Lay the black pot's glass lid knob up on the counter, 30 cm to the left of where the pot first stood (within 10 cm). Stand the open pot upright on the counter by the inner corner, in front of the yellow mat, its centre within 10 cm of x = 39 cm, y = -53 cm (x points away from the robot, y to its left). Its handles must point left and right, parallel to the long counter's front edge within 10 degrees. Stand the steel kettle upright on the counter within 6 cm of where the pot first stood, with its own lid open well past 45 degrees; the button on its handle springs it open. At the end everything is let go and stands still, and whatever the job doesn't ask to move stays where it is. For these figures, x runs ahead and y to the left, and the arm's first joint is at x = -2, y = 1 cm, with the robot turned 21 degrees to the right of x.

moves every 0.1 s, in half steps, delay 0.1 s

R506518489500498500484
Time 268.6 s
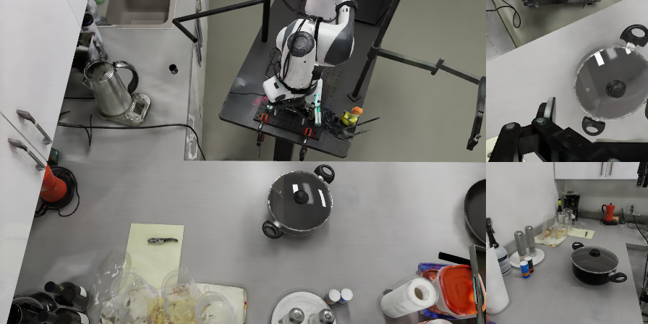C563 R537774421503600502592498461087e571706535

R511534476500494500484
R518558460499490502488
R525572447497488501500
R526580444497486501500
R527582442498486499500
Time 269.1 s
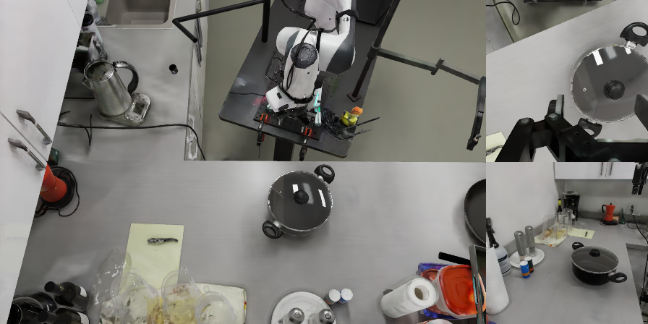C563 R540783416502600502594499465072e569704530

R526582441498486499500
R527580439498486499500
R521556454498488499500
R521556454496488498500
R521560450496486500500
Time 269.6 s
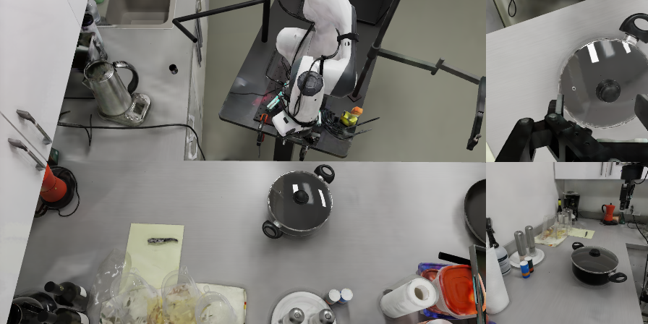C563 R544797407501600503596500471072e566702520

R524568445496486500500
R519554458498488499500
R520560456498488499500
R518562451497486501500
R522570444496484500500
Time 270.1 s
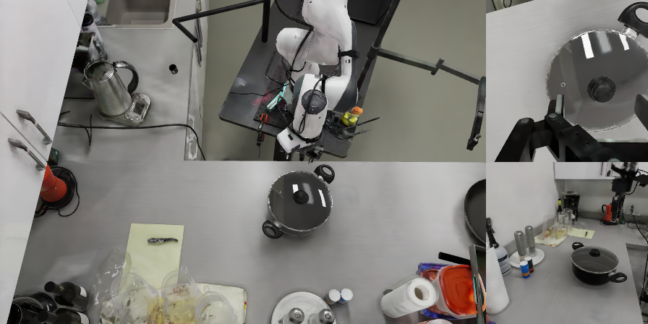C563 R548807400501600502597499476072e564701511

R516554454497486501500
R513554455497488501500
R512550454499488502500
R511546451498488504500
R510542453498488504500
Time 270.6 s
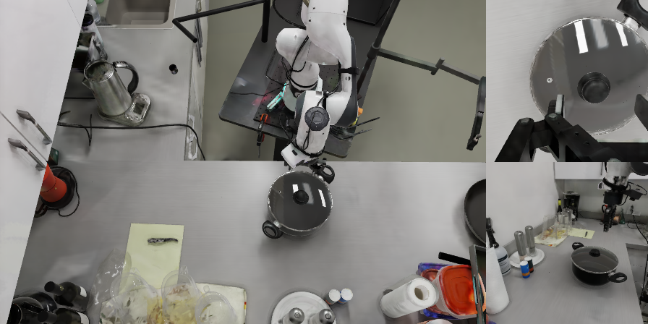C563 R551818394501600501598499482072e562701501

R509536455497488501500
R506528460497490501500
R503520465497492501500
R501514469498492504500
R502512471498492504500
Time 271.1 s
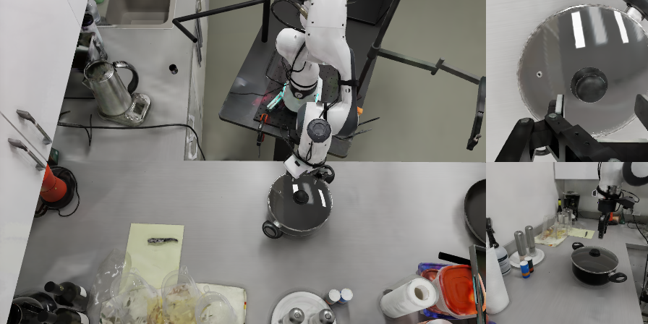C563 R554825390501600501599499486072e560702493

R502512471496494503500
R504512472496494503500
R501510473496494503500
R501506478
R500500479
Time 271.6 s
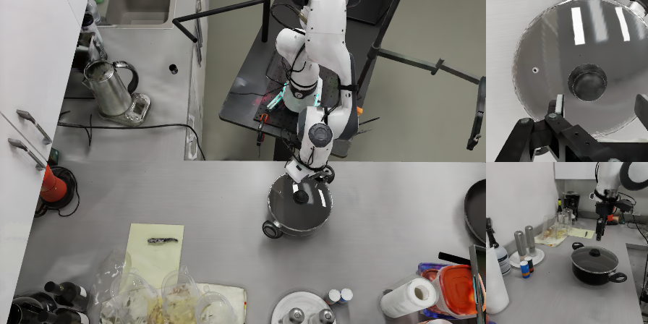C563 R554828387501600501599499489072e560703490

R498498483
R498496483
R497496485
R497496485
R498496487
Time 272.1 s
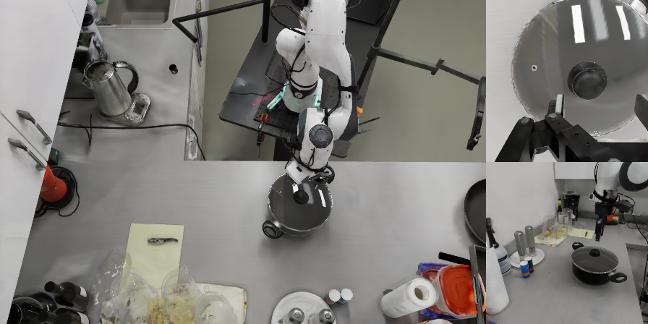C563 R554828386500600500599500489072e559703489

R499498490
R500500496
hold
hold
hold
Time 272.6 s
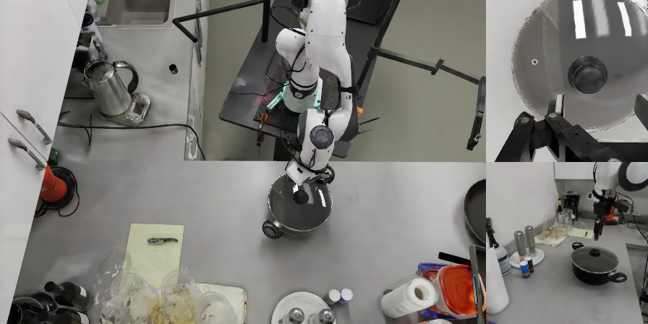C563 R554828385500600499600500490072e559704488

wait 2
R499514502
R498528499
R497558501
R497582501
R497574505
R496572507
R494564506
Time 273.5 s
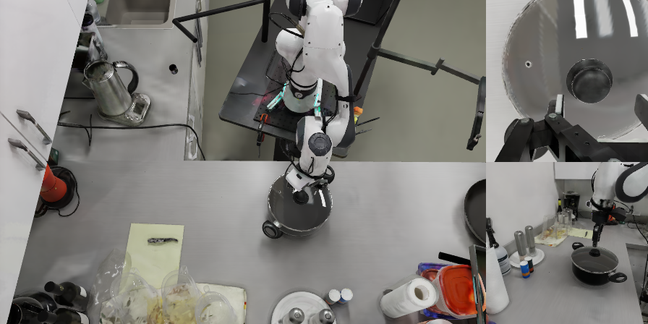C563 R555838384500600499600500493072e558705482

R493554508502506501500
R493548508502506501500
R493532508500506500500
R492516507500506500500
R492506507499506502460
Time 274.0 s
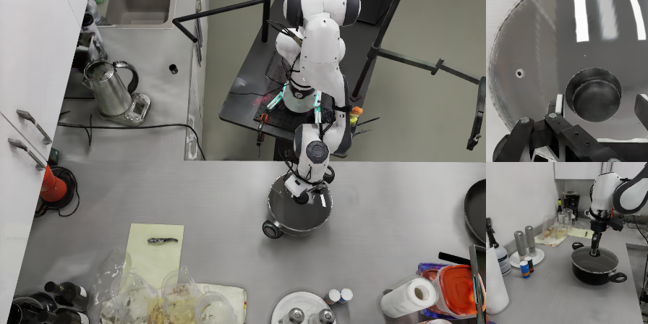C563 R555847384501600500600499493072e556708475

R492500507499506502460
R493498508499506502460
R493498508499506502460
R495500509499506502460
R496500507500504500460
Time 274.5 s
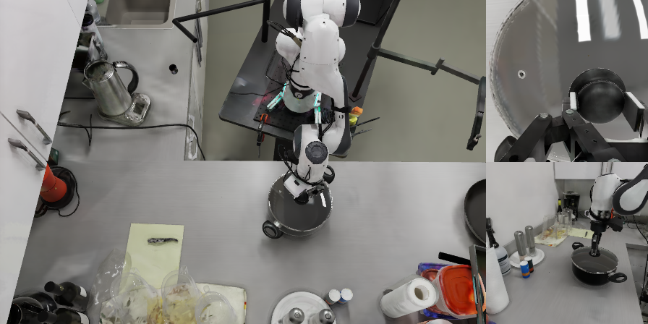C563 R554848384500600500600500492048e556708475

R498500508500504500460
R498500508
R498500508
R498500508
R499500506
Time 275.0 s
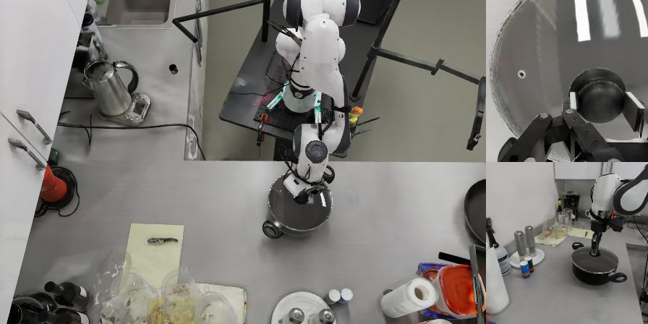C563 R554848384500600500599500489048e556708475

R500476504
R500454504
R500432504
R501410503
R503418499
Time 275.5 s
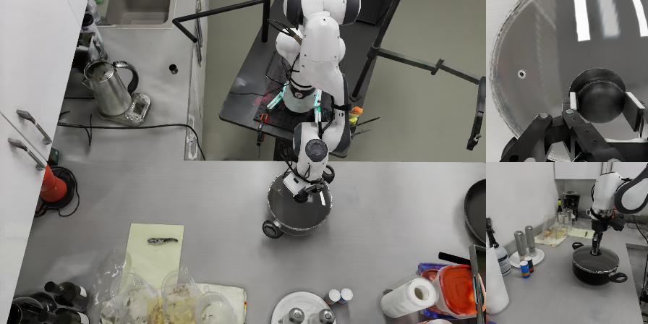C563 R553845385500600500599500489048e556707477

R505434496
R508454493
R510468494
R511474492
R511476492
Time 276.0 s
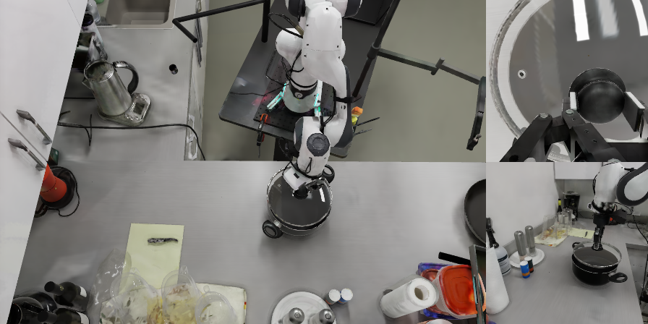C563 R553839386499600500599501488048e557705482

R508478490
R505484491
R500492491
R498500495
R497504496
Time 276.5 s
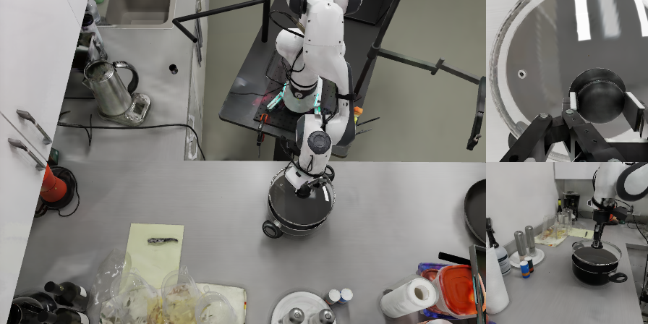C563 R554836385500600500599500490048e558705484

R496506498
R499506497
R499506497
R501506498
R502506496
R502506496
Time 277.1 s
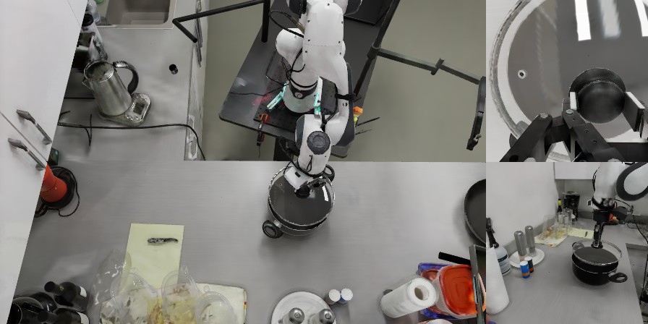C563 R554836385500600500599500490048e558705484

R500504496
hold
hold
hold
hold
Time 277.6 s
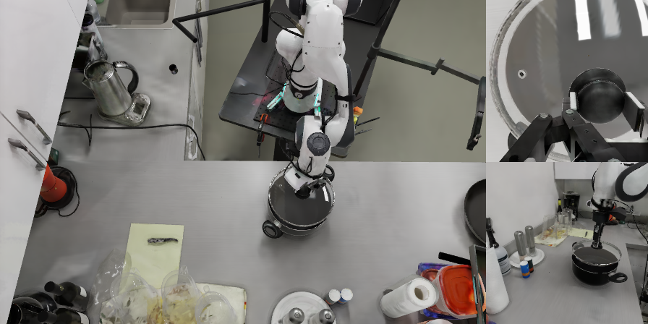C563 R554836385501600500599499490048e558705483

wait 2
R522500501
R545500502
R574502502
R593502501
R604504502
R578504504
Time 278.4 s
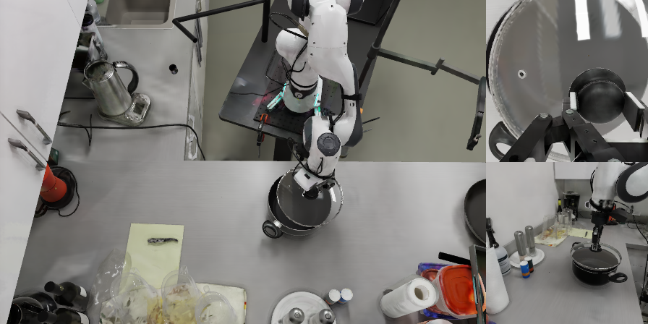C563 R564836385501600500600499492048e559705483

R576504503
R576504503
R587504500
R572504498
R576504499
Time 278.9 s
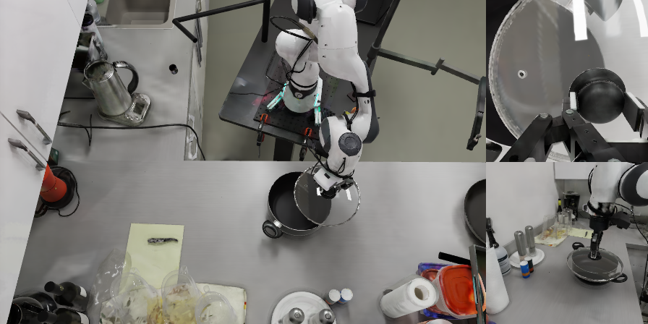C563 R581837385502600500600498492048e562705482

R577504497
R586506497
R570506497
R573506497
R574506498499502506490
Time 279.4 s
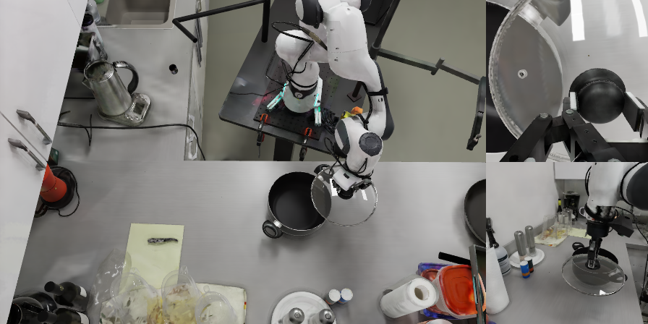C563 R596837386503600500600497491048e565706480

R584506496499502506490
R570504497500504504490
R573506499502504505490
R573508499502504505490
R583508498502504505490
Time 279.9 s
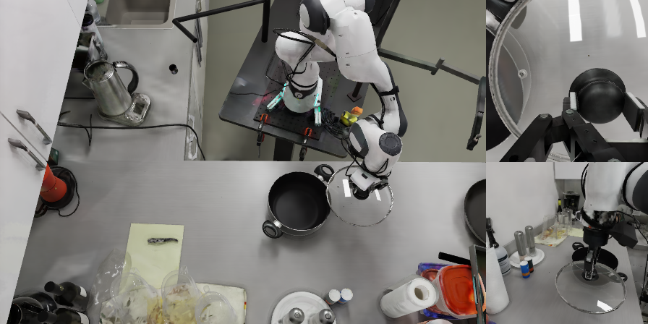C563 R610837385503600500600497491048e568708476

R567508498502502505490
R566524500502502505490
R563542498501504507490
R563552498501504507490
R554574498500504504490
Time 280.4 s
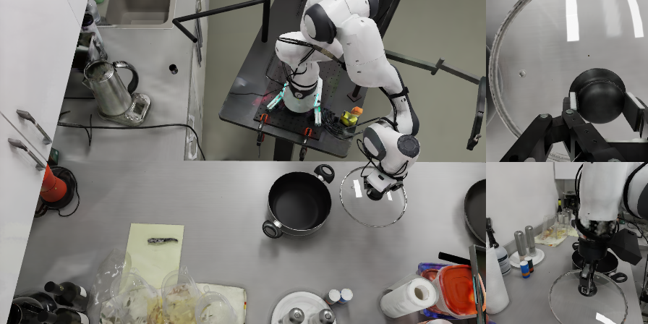C563 R622840386502600500600498491048e570711471

R540588494
R525590491
R512594491
R508588490
R505580491495502504490
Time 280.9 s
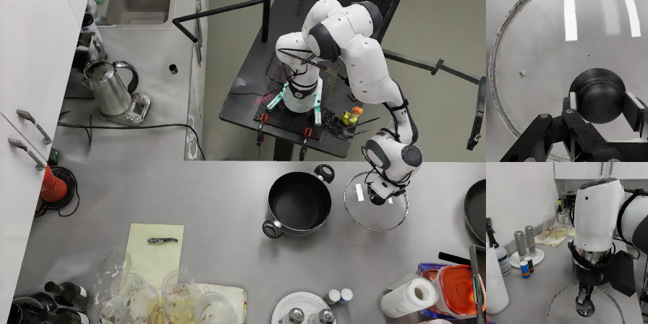C563 R628856386502600502600499491048e573718460

R506564494495502504490
R507552495495502504490
R506542497494502503490
R506534497494502503490
R505530498
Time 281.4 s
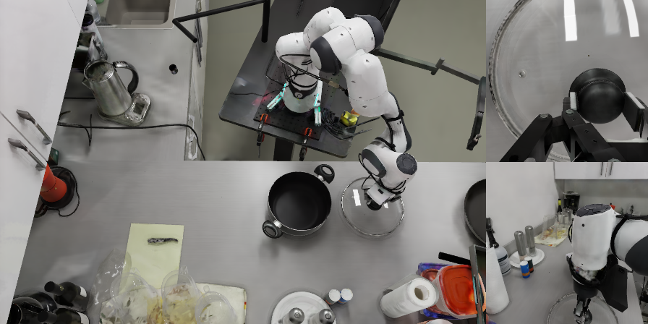C563 R628866385501600502600499490048e575723454

R504524500
R503522499
R503522499
R503522499
R504524500
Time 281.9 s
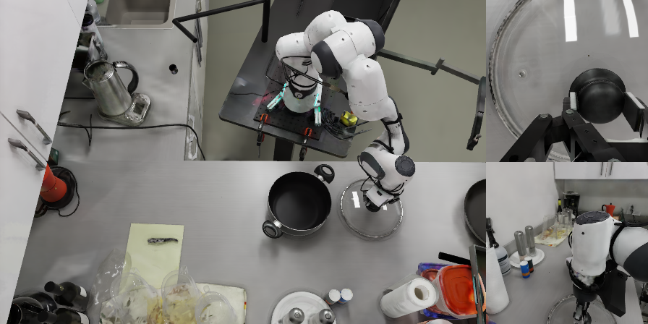C563 R628869385501600502600499490048e576725452

R504518500
R504514502
R504508502
R504506502
R504504502
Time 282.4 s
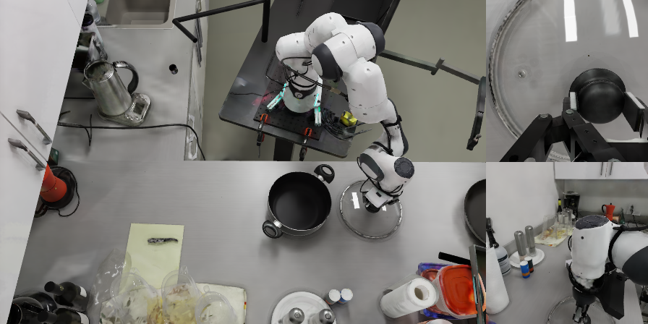C563 R628871385501600502600499490048e577726451

R504504502
R503504504
R500504504
R498502504
R496500503
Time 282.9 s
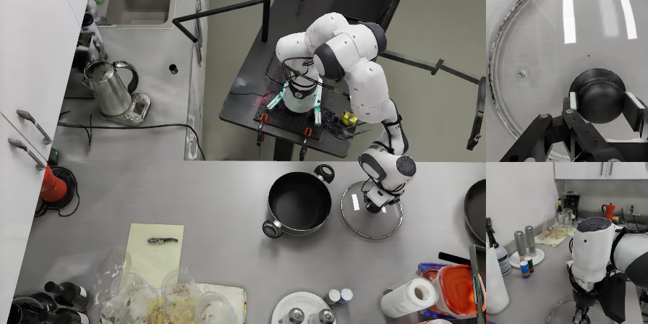C563 R629872385500600500599500490048e578726452

R496500503
R495500504
R497498505
R498498504
R498498504
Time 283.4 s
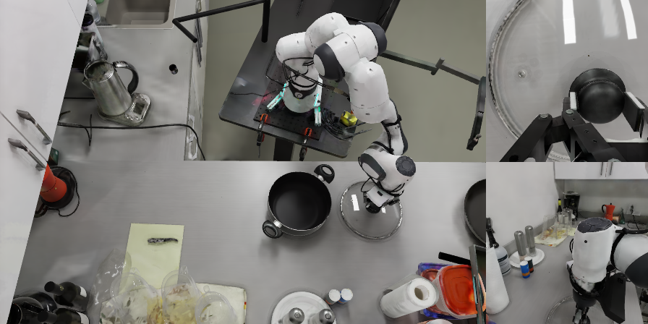C563 R629872385500600499599500490048e578726451

R498498504
R498498504503498499522
R498498504503498499522
R498498504503498499522
R497500505503498499515
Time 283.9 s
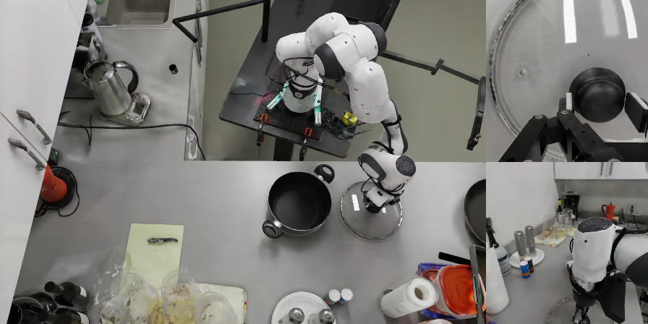C563 R629872385500600499599500489059e578726452

R496502507503498499506
R496504507
R497504505
R498504504
hold
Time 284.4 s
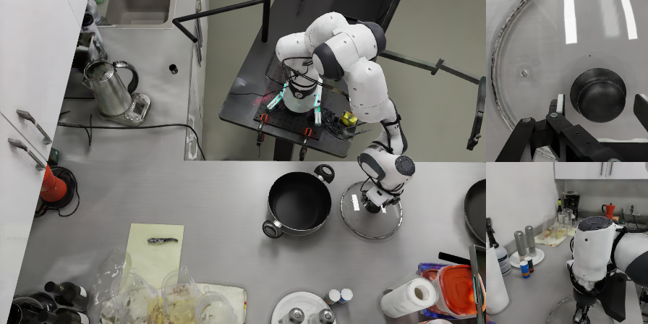C563 R629872385500600500600500490070e577726452

hold
hold
hold
R502480501
R502458501
R500414500
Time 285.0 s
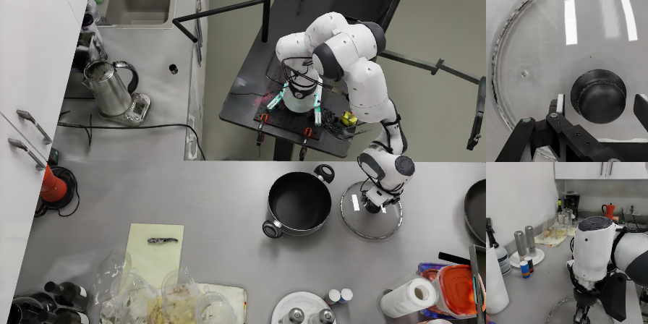C563 R629871385501600500600499491070e577725453

R497376501
R475354500498502504485
R451348502500502504485
R422386505500500504489
R406426505500500504500
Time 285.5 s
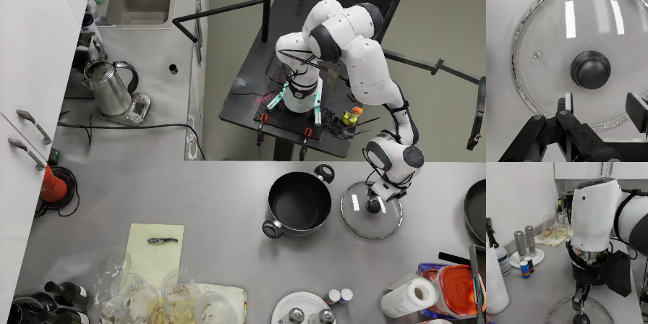C563 R625848384500600500600500490055e573716463

R397460505
R426484505
R427492503501502503500
R427494501500502504500
R413492496
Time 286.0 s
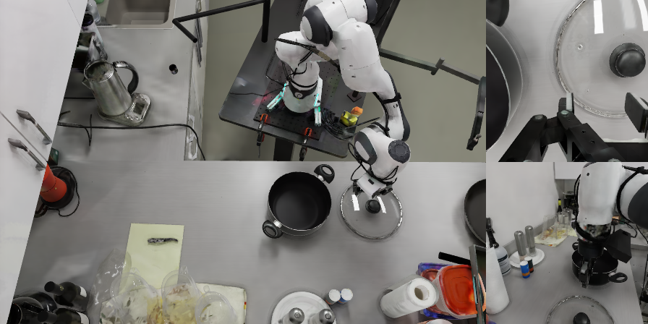C563 R611844384498600501600502490055e568711470

R431492496
R430490494498500504500
R435490494
R437490495
R441490495
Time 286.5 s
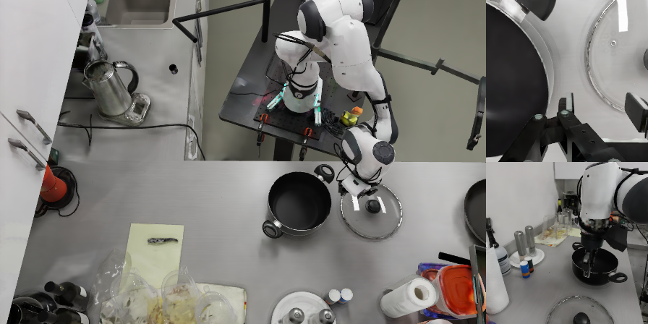C563 R597843383496600502599504490055e566709472

R450490495496500503500
R469492494
R476492494
R479494493
R476494494
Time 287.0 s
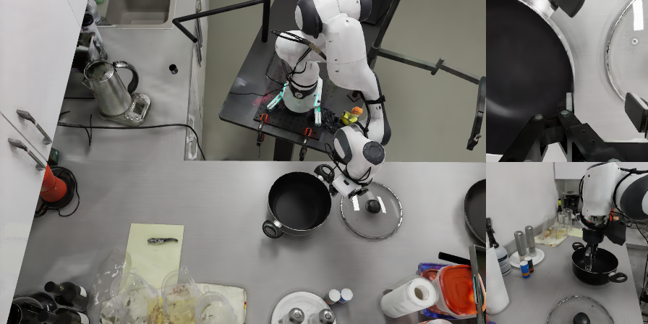C563 R590843383495600502599505490055e564709474

R473494492
R473494492
R475492491
R480494491
R486494492
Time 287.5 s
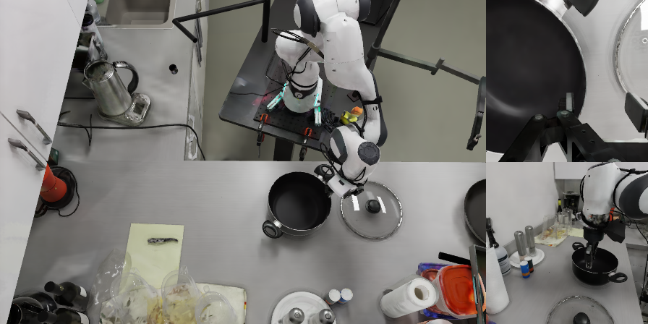C563 R585843383494600502599506491055e563708474

R491494491
R495494493
R496494491
R496494491
R496494491
R498496492
R498498495
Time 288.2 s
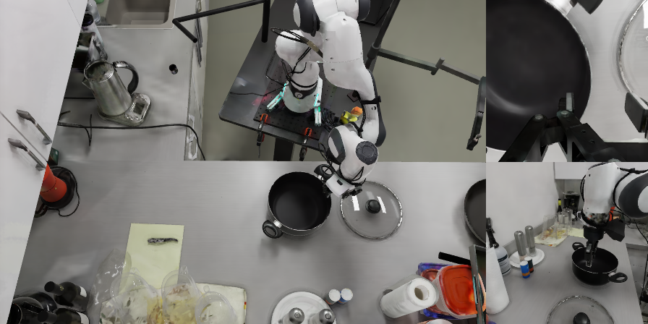C563 R584842382494600501599506490055e563708475

hold
hold
hold
hold
hold
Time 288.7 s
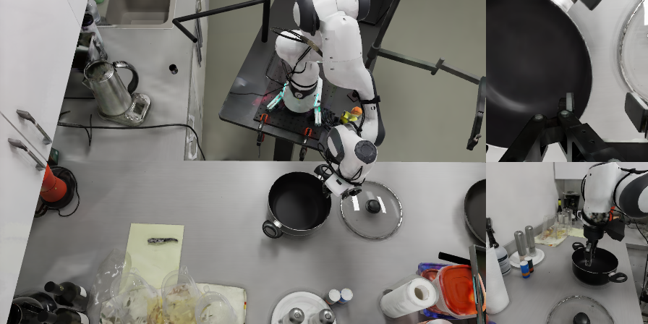C563 R584842382495600500599505490055e563708475

hold
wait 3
R500516500
R498532499
R497560501
R496586498
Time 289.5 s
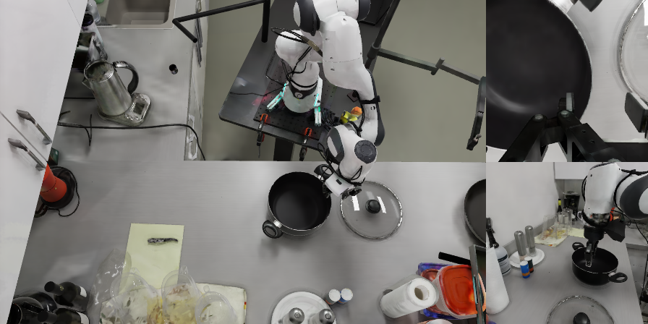C563 R584843382495600500599505490055e563708474

R496584495
R497588494
R499586490
R499576490
R501568489
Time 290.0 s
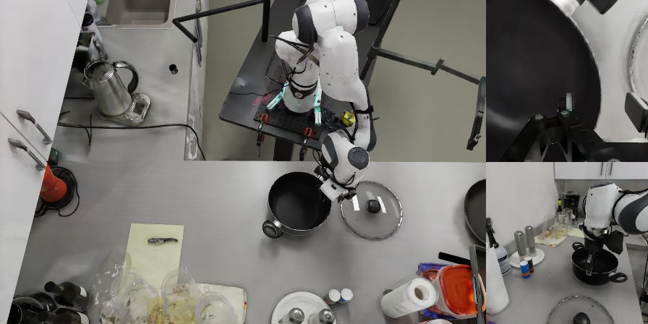C563 R583856383496600500600504492055e562712467

R502546488
R503530486
R504518484500504504460
R502512483500504504460
R502510483500504504460
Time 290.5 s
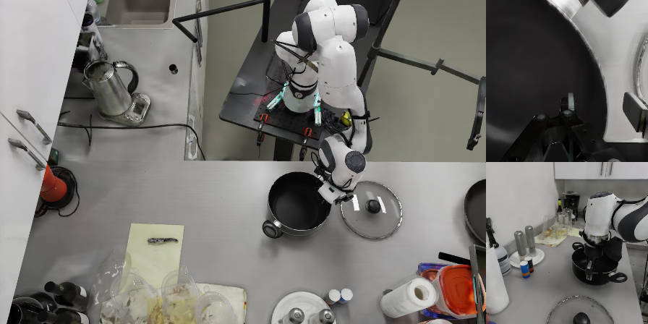C563 R583862384495600500600505492041e562715463

R502512485501504503460
R501512487501504503468
R500510491502502501478
R499506497502502501488
hold
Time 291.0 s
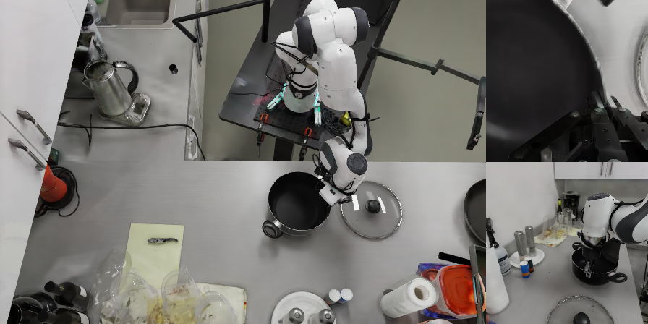C563 R583863382495600500599505490004e562716461

R498504504
R498502504
R498502504
R498502504
R498502504
R498502504
R498482504
R498462504
R498442504
R499424502
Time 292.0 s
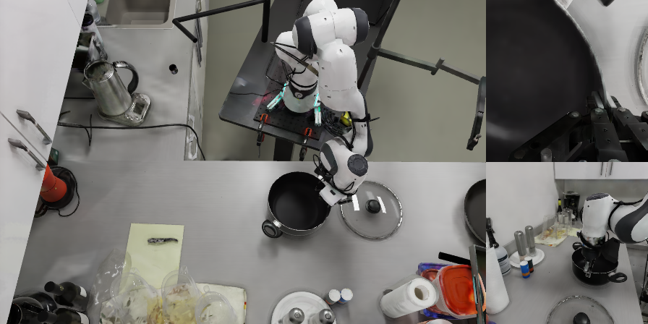C563 R583863382494600501599506490004e562716461

R500424500
R501428498
R501436498
R500444500
R500448500
